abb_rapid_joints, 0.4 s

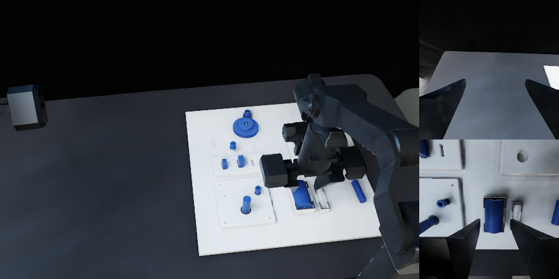R joints -3 89 59 -57 0 -1, 269 -264 61, 5 -1 -100, -3 -100 0, 44. L joints 0 70 74 -44 0 0, 352 254 274, 76 1 -65, 2 -100 0, 86. Camera -117 -21 701, 64 -9 -76, -15 -99 -1
T_ROB_R: MoveAbsJ [-3.1,89.3,59.3,-57.2,0.3,-0.9], vmax, fine, tool0;
T_ROB_R: g_MoveTo 44.3;
T_ROB_L: MoveAbsJ [0.5,69.7,73.5,-44.0,-0.4,-0.4], vmax, fine, tool0;
T_ROB_L: g_MoveTo 86.0;

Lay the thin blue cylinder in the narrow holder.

T_ROB_R: MoveAbsJ [-16.6,90.9,63.4,-59.8,0.0,-15.3], vmax, fine, tool0;
T_ROB_R: g_MoveTo 28.7;
